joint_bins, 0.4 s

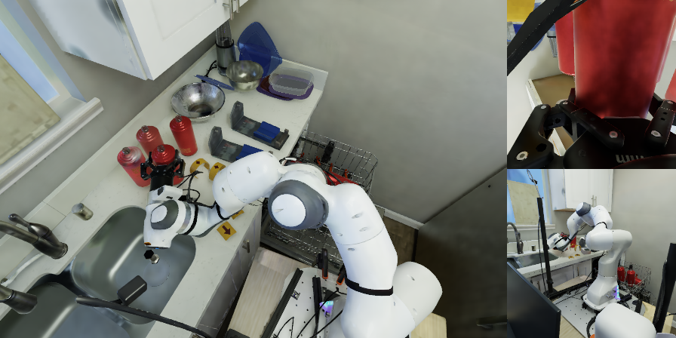R joints 59 53 44 -95 -143 86 129, 800 -167 155, 53 -84 12, 84 54 -1, 88. Camera 249 197 878, 25 -50 -83, -89 -45 0

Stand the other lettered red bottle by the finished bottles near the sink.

127 124 132 120 131 122 128 255
